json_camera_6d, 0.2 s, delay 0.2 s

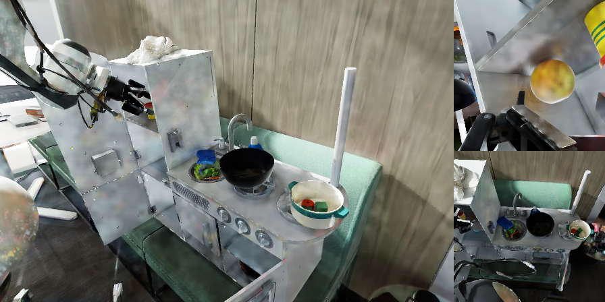R -263 -164 898, 79 31 53, -13 -76 64, 78. Camera 880, 0 -90 -43
{"arm": {"position": [-0.263, -0.164, 0.898], "rotation": [-0.600, 0.573, 0.558, -0.129, -0.758, 0.640], "gripper": 0.078}}

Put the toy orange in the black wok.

{"arm": {"position": [-0.247, -0.171, 0.906], "rotation": [-0.598, 0.384, 0.704, 0.076, -0.847, 0.527], "gripper": 0.078}}
